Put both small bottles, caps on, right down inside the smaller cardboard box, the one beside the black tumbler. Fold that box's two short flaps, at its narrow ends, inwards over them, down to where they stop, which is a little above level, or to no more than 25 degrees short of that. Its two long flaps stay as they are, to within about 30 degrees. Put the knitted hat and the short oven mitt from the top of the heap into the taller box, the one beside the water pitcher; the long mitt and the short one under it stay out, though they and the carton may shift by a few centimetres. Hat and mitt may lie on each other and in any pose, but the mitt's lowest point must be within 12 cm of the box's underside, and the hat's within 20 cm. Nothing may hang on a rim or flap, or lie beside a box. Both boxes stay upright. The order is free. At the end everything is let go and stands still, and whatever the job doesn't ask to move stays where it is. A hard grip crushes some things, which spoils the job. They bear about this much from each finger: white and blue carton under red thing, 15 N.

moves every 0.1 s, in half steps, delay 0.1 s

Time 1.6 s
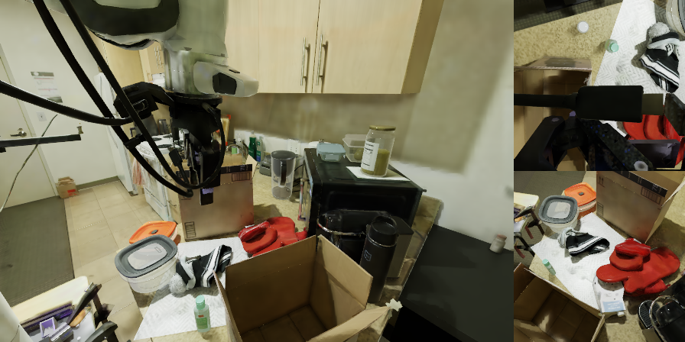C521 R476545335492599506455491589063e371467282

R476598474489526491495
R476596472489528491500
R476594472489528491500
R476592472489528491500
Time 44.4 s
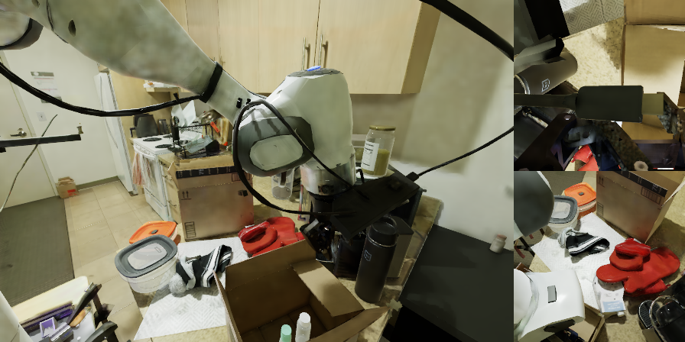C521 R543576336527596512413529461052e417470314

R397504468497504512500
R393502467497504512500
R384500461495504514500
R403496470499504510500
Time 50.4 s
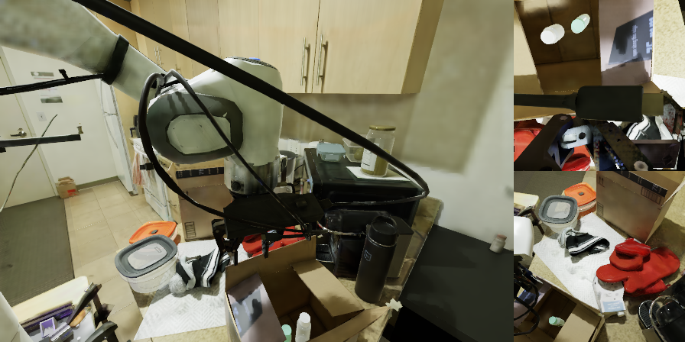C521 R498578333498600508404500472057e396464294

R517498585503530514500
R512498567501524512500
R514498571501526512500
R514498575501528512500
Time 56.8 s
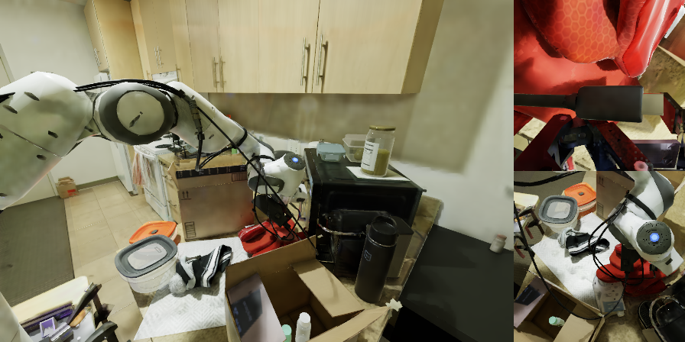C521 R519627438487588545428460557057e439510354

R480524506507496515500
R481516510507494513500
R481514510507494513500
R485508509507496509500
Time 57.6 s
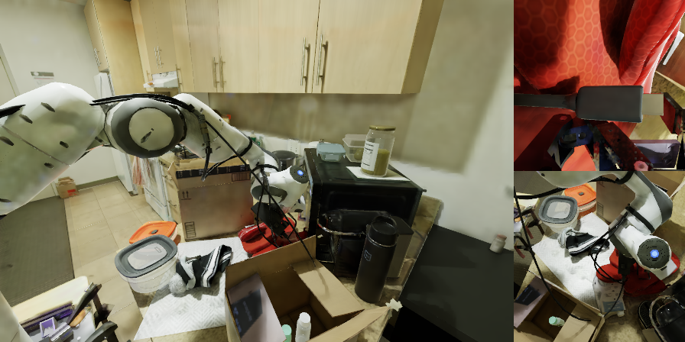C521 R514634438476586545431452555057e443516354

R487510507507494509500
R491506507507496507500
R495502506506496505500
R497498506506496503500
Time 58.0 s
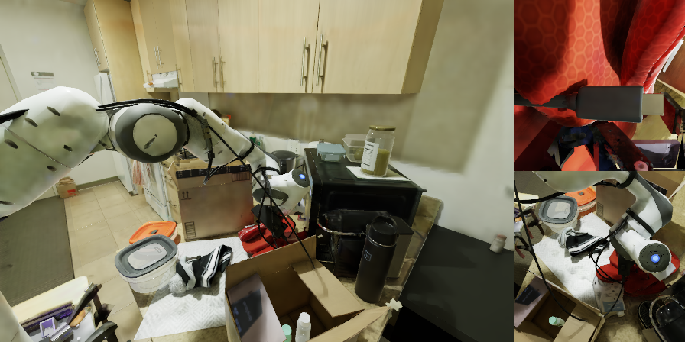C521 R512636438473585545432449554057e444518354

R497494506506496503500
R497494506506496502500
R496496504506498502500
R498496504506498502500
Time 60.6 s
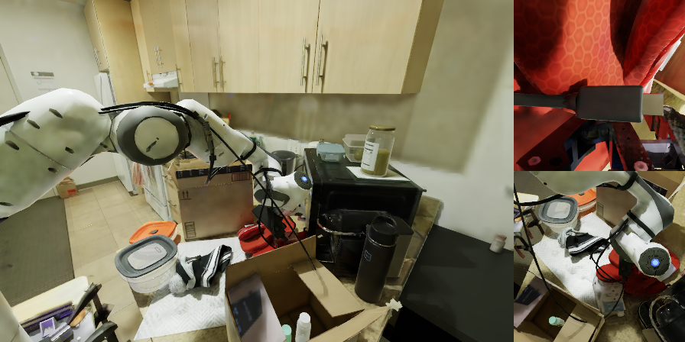C521 R511636439470583548432447551026e445518353

R500452496
R500404496
R497358490491508493490
R491328485485516487490
R476316476479522484490
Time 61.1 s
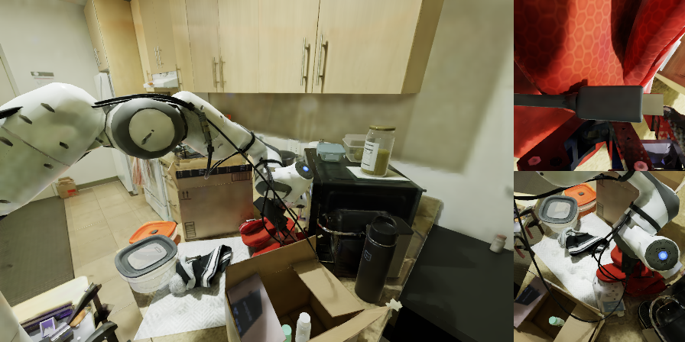C521 R514626440473584546432449553026e442514353

R468366473483518489490
R463374467483520487490
R469378460479522484490
R474366456476526480490
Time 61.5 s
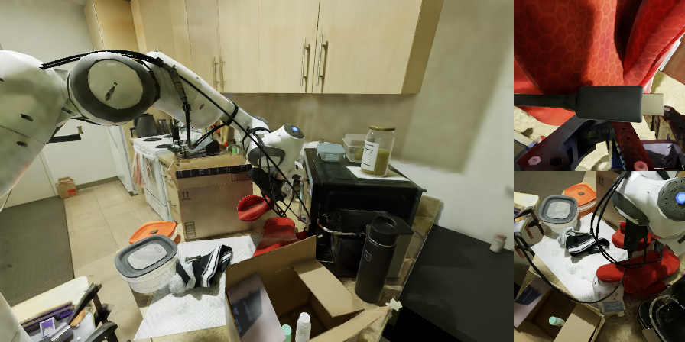C521 R512603440482590540434459563026e432498351

R471346462476528478490
R467334465476528478490
R467334465478528480490
R465338463476528482490
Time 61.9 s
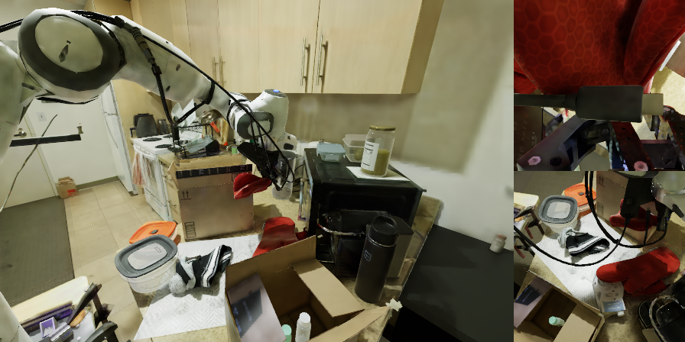C521 R512581437498596528439477576026e421487348

R463342463477528484490
R463346467476528482490
R445356490474528482490
R429366512472528480490
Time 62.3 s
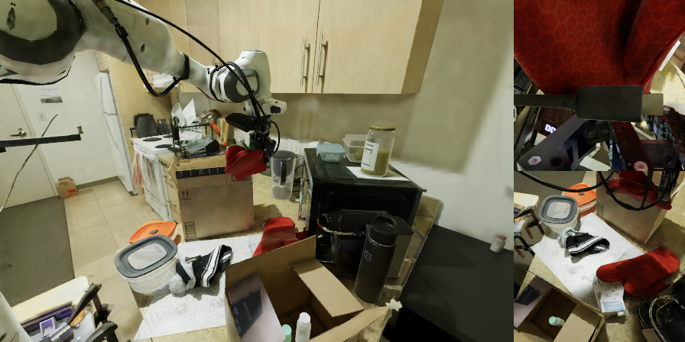C521 R508557433511598514450494586025e412479343

R417406535476524482490
R416440549481520484490
R420468553483516487490
R445486537487510491490
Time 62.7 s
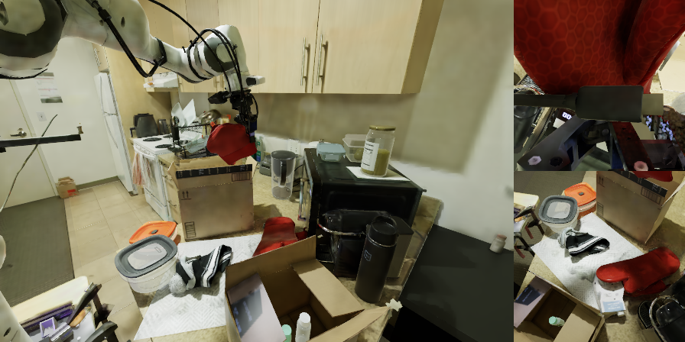C521 R495541438521598500461508592025e406477343

R449492540487510491490
R447492544487510491490
R436490551487510491490
R446492547489508493490
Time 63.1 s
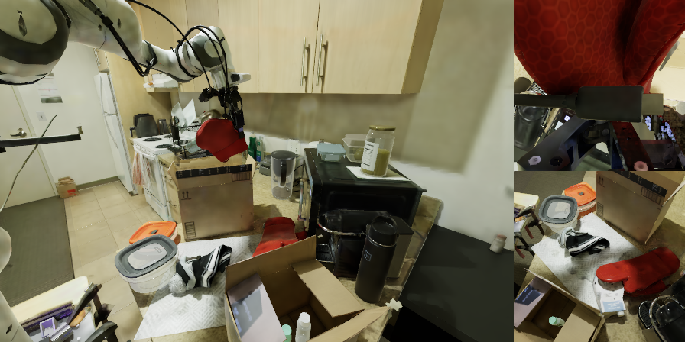C521 R486539443525596492468516593025e403480348

R442492551489506493490
R440490553487506491490
R434490558487508491490
R427490564491504493490
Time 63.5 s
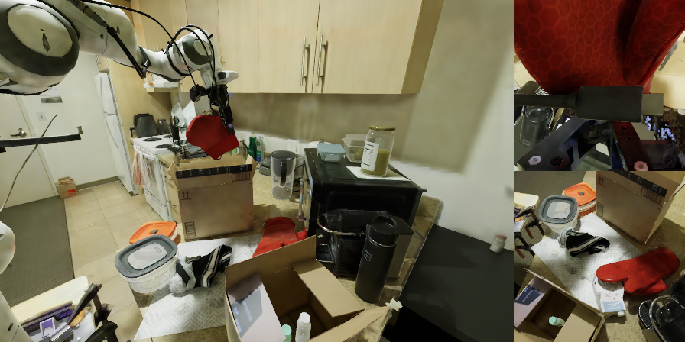C521 R477537449529595485474522594025e401484354

R425494570496502496490
R439522561
R450550552
R471580534
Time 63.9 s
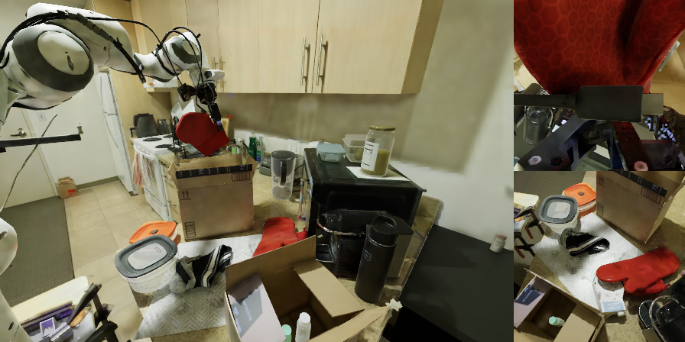C521 R466537458532593482477526594025e399491361

R484598519
R493588513500496504490
R494590504502494506490
R492592503502494506490
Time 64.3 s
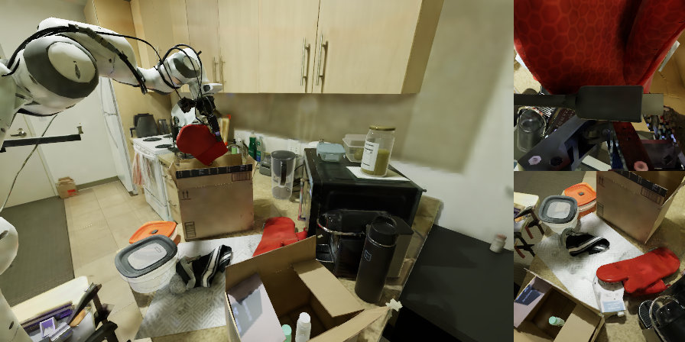C521 R464548461532593480479527594025e398494364

R490580501502494506490
R492586499503494508490
R498592502503494508490
R504600504503496510490
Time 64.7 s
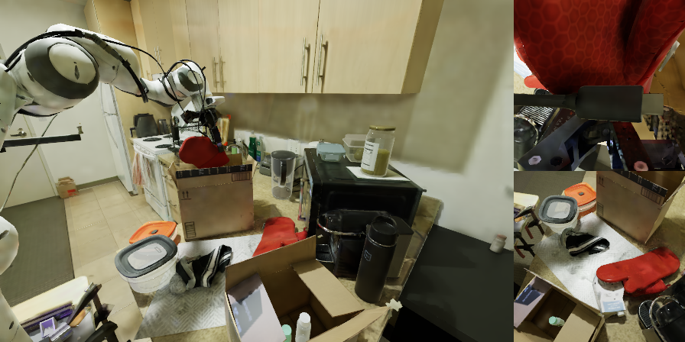C521 R465560461532593480478528594024e397494364

R502584504503496510490
R505588508503496512490
R507592509503496514490
R507600513503496516490
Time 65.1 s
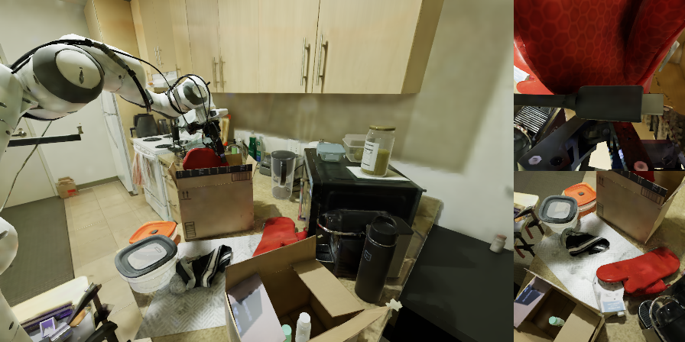C521 R468571461531592479478529593024e398497366

R505586512505496516490
R507590513505496516490
R507590515505494516490
R509598517503494516490
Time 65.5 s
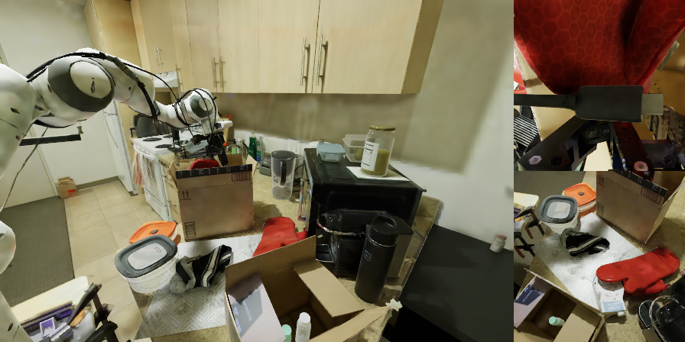C521 R470583461529593478478529593024e401501369

R505582516503494516490
R508586519503492516490
R510588521505492516490
R512592523505492516490
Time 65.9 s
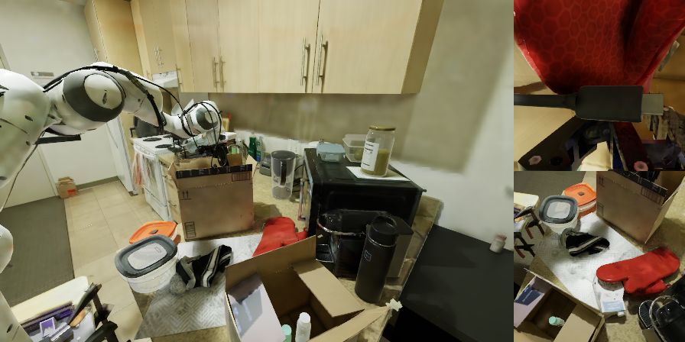C521 R473595461526594476478530593024e403507371

R512580521505492516490
R510574521505492516490
R508564523505490516490
R506556524505490514490
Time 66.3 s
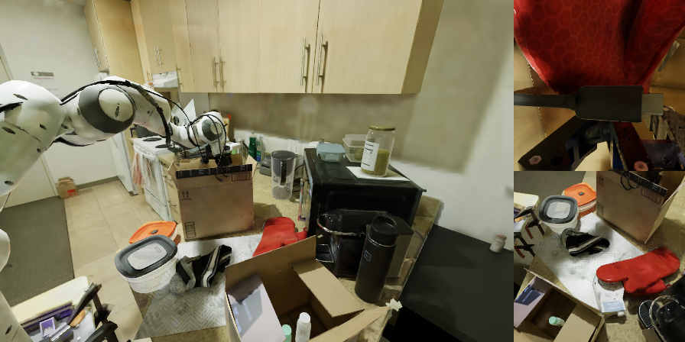C521 R475606461524594476478530593024e406513374

R504550522507492513490
R502544520507492513490
R500538520507492513490
R497532518507492513490
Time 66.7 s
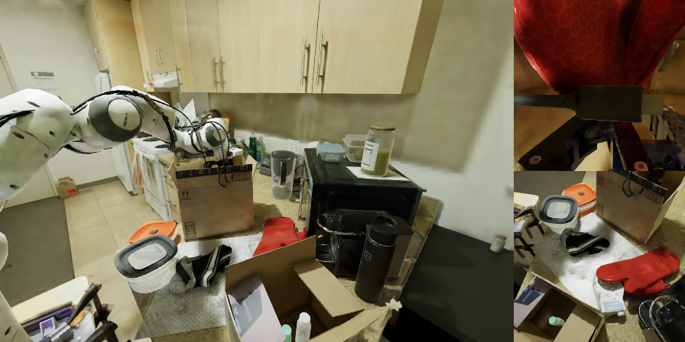C521 R477613462523594475477530593024e408518375

R497530518507492513490
R497528516507492513490
R497530516505492514490
R497526516505492512490
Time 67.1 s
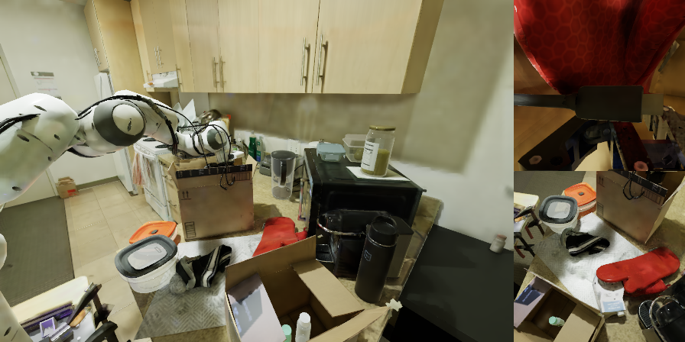C521 R478616463522594476476529593024e410521376

R495520514505492512490
R493514513505494512490
R491510511505494512490
R491508511505494512490
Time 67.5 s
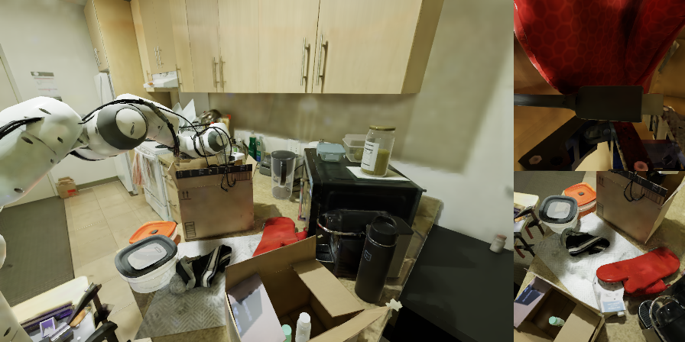C521 R478617463522594476476529593023e410523376

R491508509505494514490
R495508506505494512490
R498506504505496508490
R498504502
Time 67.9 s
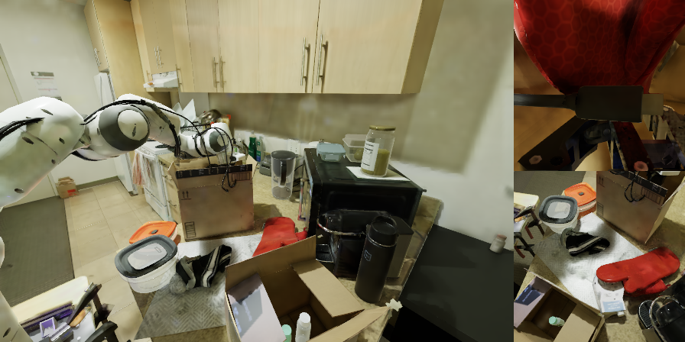C521 R477618464518596478473527592023e411523376

R496502502
R496500502
hold
hold
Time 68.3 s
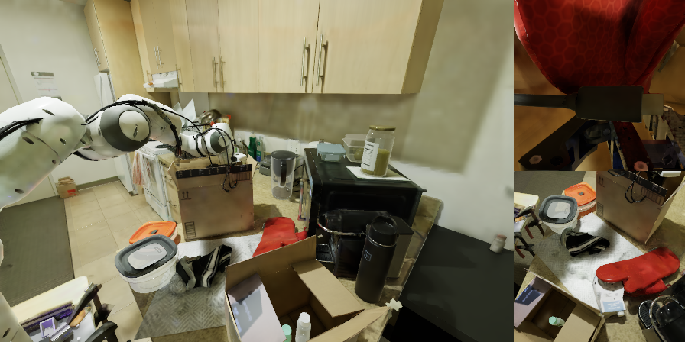C521 R477619465517596479472525593023e412523376

R500500496
R500500494
R500500494
R498498494
R498496496
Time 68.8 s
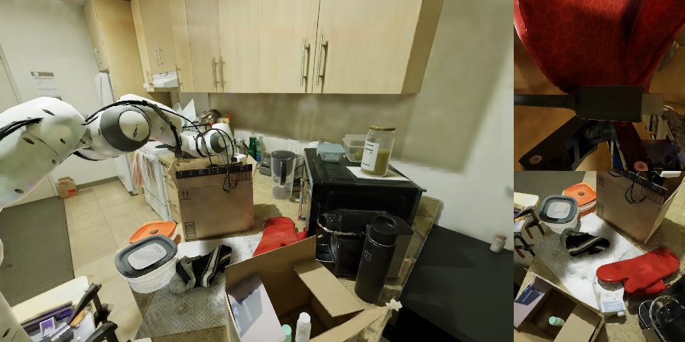C521 R477619465517596479472525593023e412523376

R498494496
R498494496
R500494496
R500496498
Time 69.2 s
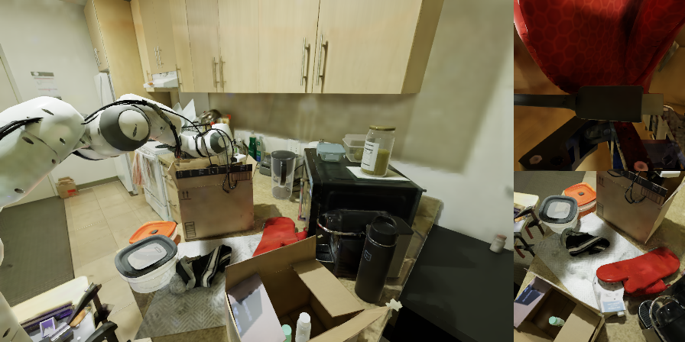C521 R477619465517596479472525593023e412523376

R502498498
hold
hold
hold
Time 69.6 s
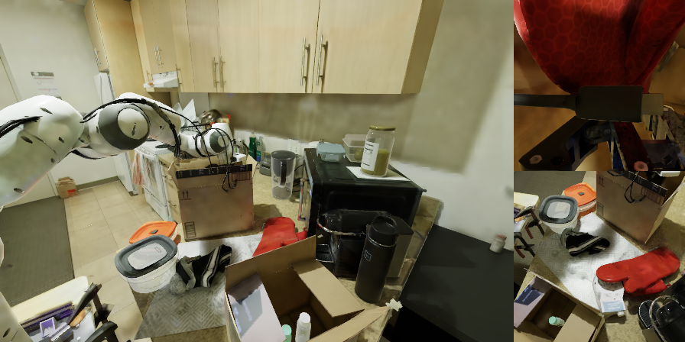C521 R477619464517596479472525593023e412522375

hold
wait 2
R502500502500500498528
R502500502500500500528
R502500502500500500528
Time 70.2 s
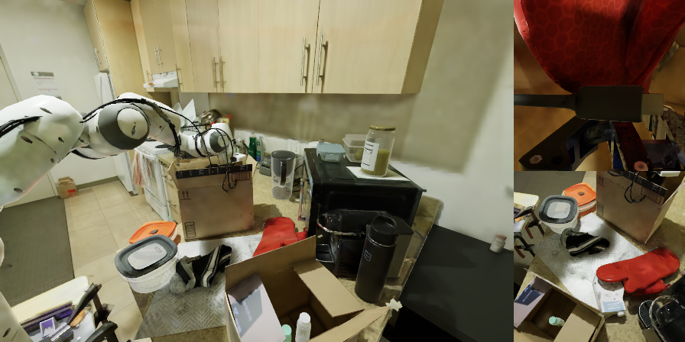C521 R477618464517596479472525593027e411522375

R500500500500500500520
R500500500500500500511
R500500500
R500500500
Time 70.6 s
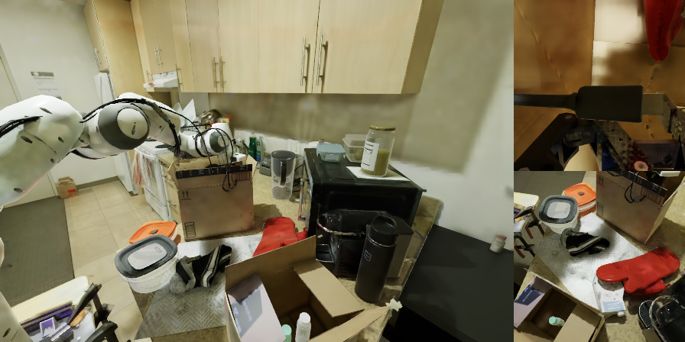C521 R477618464518596479472525593051e411522375

R500500500
hold
hold
hold
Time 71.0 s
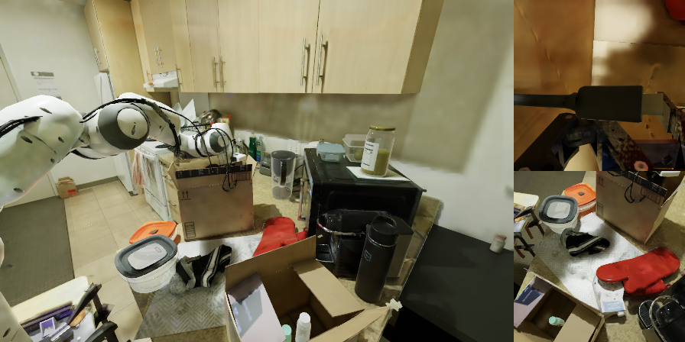C521 R477618464518596479472525593050e411522375

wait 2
R486458497
R469416492
R453378486
R442354475
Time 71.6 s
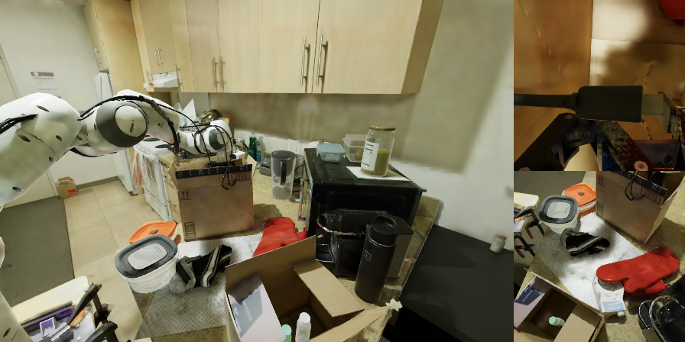C521 R476613466518596481471524593050e410519375

R435346467498504504500
R435350461501506508500
R435356461507506515500
R437362461512508521500
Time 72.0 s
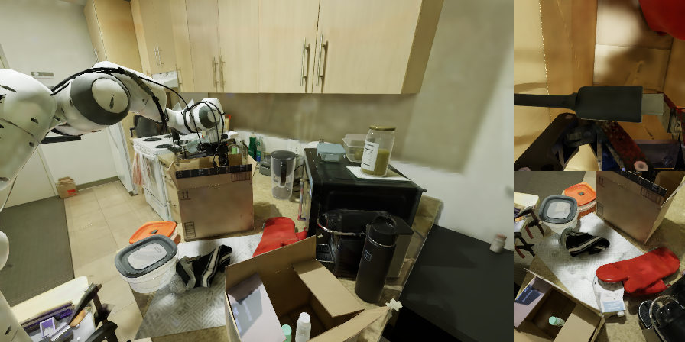C521 R468591466517597483471521593050e406505370

R433364465514508527500
R425366468517508531500
R421366472519506531500
R424366476521504532500
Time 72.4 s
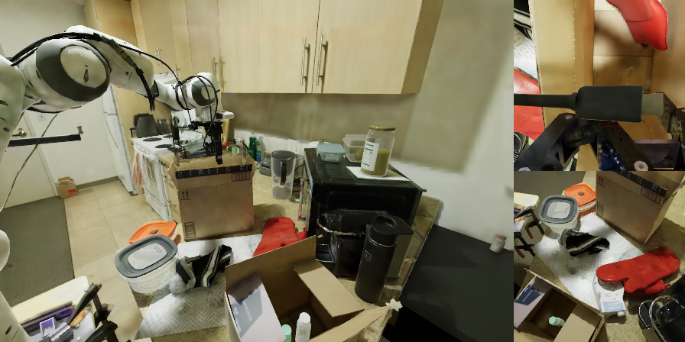C521 R461569463507599491473511596050e404492361

R442408481514502525500
R462450483507500517500
R477486488503500512500
R483508493501498510500
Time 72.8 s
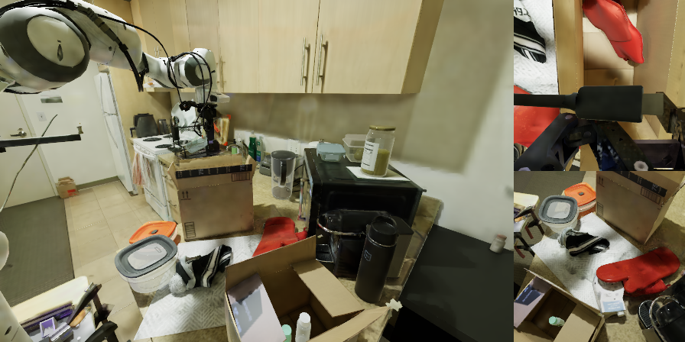C521 R454554460499600498474501597050e403484353

R488512497501498508500
R490506501500498506500
R496500502
R498498502
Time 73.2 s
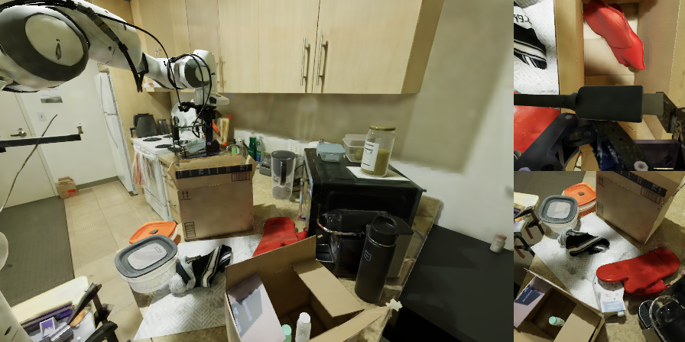C521 R452556460496600498474501597050e403484353

R500496502
R500496502
R500496502
hold
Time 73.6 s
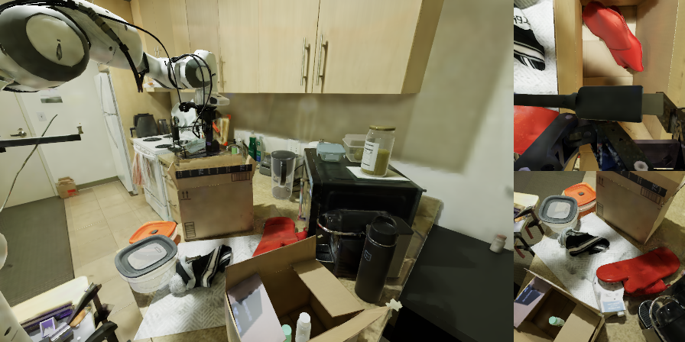C521 R452555460495600498474501596050e403483353

hold
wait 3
R502506472500510502537
R501514442500522504537
R501520414500530504535
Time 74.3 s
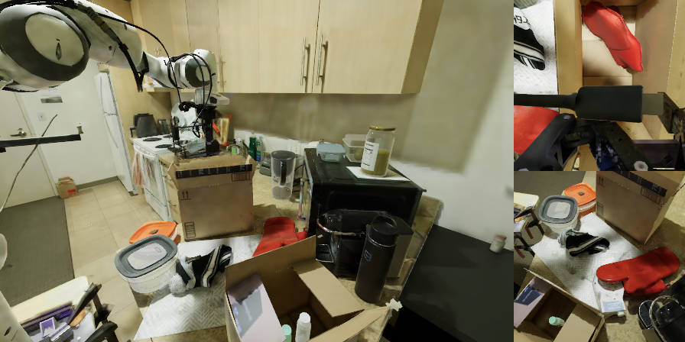C521 R452555459495600498474500597057e403483352

R500516426502528504527
R495518416502530504518
R491522410502534504509
R492528400502538504500
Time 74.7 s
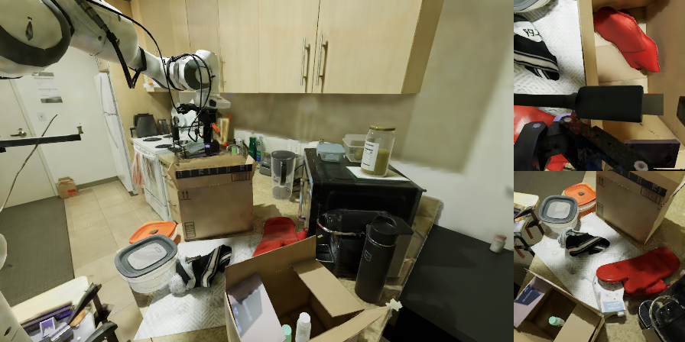C521 R453557449492600498485501599087e402477345

R491536394502542504500
R491538392504542504500
R489540393504542504500
R489544395504538502500
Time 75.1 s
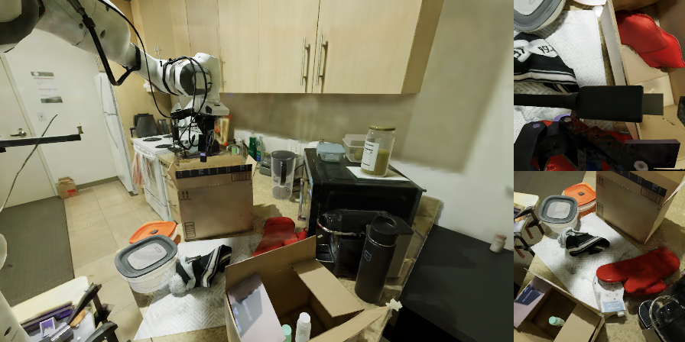C521 R454562436489599500502500600087e401472335

R490548397504534502500
R490550397502530500500
R492554398502528500500
R496556400502526500500
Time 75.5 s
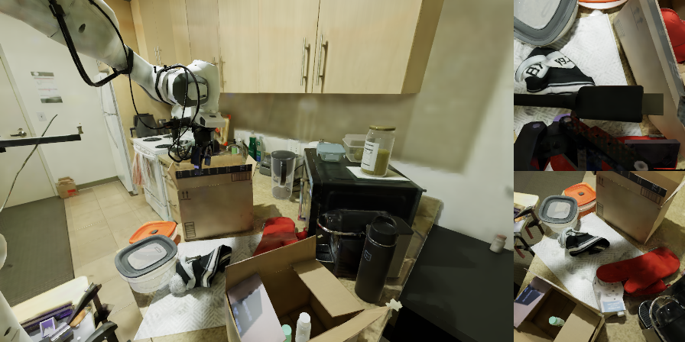C521 R453568423487599502516500599087e399467325

R500556402502526498500
R500540428502520496500
R500542430502518496500
R500546430502520496500
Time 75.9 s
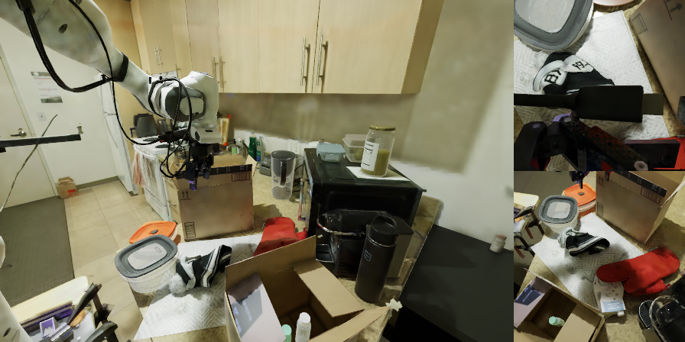C521 R452576411485599504525500597087e399465317

R504556421500522496500
R505542435500518496500
R505544433500518496500
R502546432502520498500
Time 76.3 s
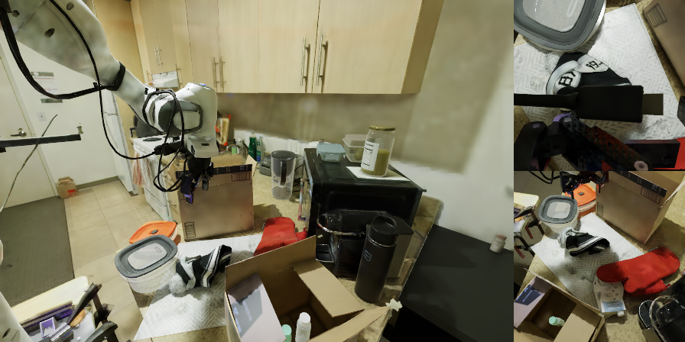C521 R452583402485599505531500595087e399465313

R504554423502522498500
R503540438502518498500
R501542438502520498500
R501544436502520498500
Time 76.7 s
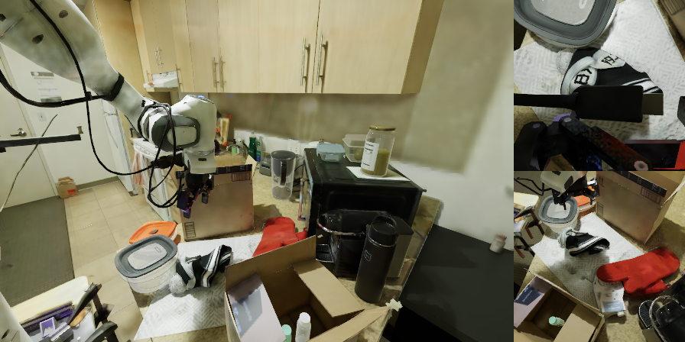C521 R453591393484599505538501593087e399464310

R500548432502522498500
R501540444502520498500
R500534450504518498500
R501528458504516500500
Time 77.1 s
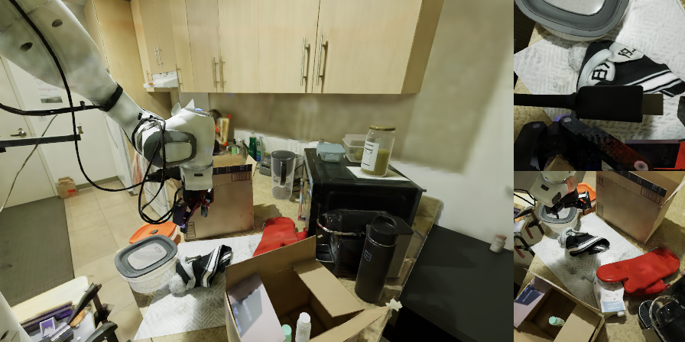C521 R453598384485599506543502590087e399464308

R499524462504516500500
R499520466504514500500
R502516472504514500500
R502514478504512500500
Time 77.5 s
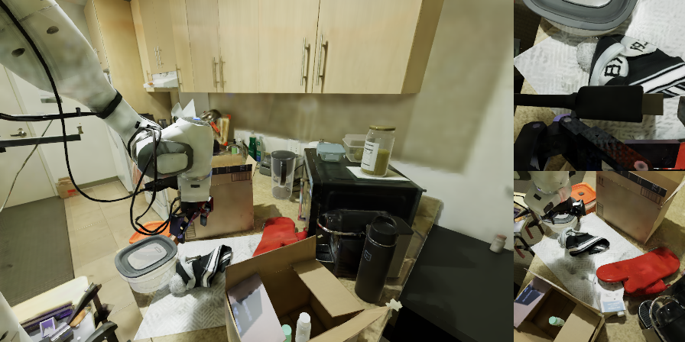C521 R453602379484599506548502588087e399464307

R503512482504510498500
R503510482504510498500
R503510482504508498500
R503510482504510500500
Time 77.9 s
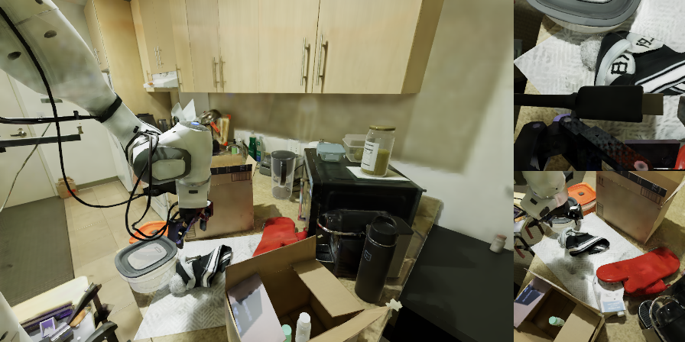C521 R452604376485599507550502587087e399464307

R503506488504508500500
R503502492504506500500
R504500496504504498500
R506500496504504498500
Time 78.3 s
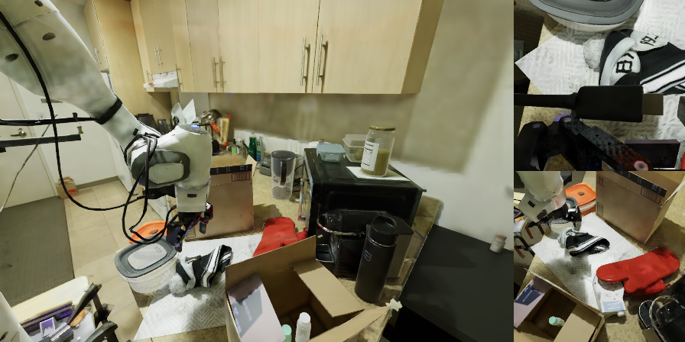C521 R452605375484598507552502586087e399464307

R506500496504504498500
R504498496504504498500
R502498496
hold
hold
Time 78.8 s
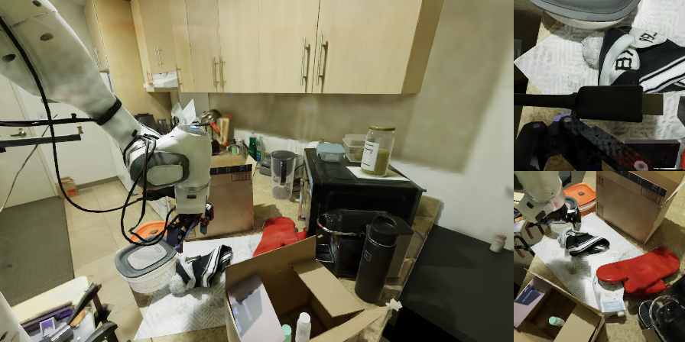C521 R453606374485599508553501585087e399464306

hold
hold
hold
hold
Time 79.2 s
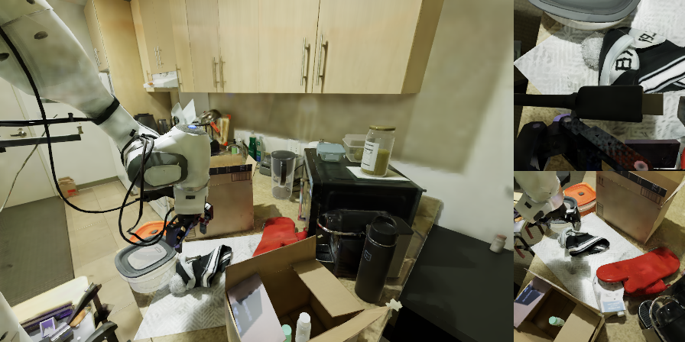C521 R453605374485598509553500585087e399464305

hold
hold
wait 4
R498532504
R493560507
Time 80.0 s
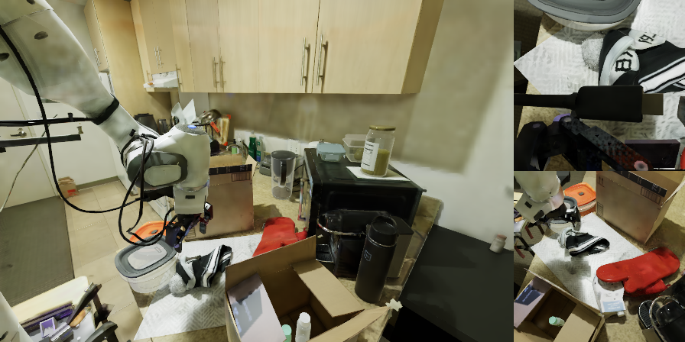C521 R453605374485598510553500585087e399464306

R489588507
R492586503
R496594502494496498500
R496594504496494498500
